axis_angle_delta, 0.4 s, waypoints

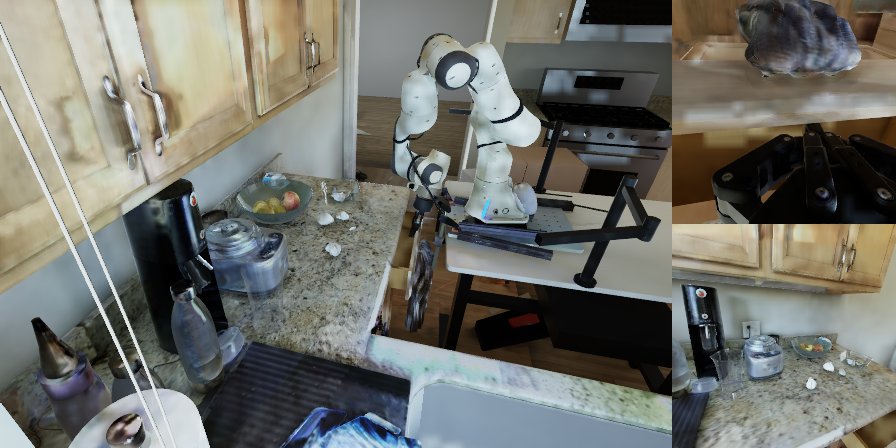R 253 27 -69, 21 18 -96, 1 98 19, 0. Camera 275 1339 751, 19 -84 -52, -98 -22 0

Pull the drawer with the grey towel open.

position: -2.0 -0.2 0.0; rotation: -0.04 0.98 0.18 10.3
